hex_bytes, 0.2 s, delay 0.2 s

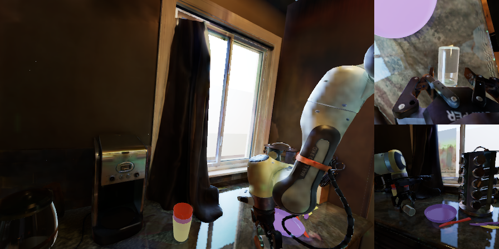R 349 479 538, 23 97 3, 15 -1 -99, 74. Camera 501, 1 8 100, 100 -9 0

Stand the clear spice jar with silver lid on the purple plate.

7F98007D3807A207FC27B
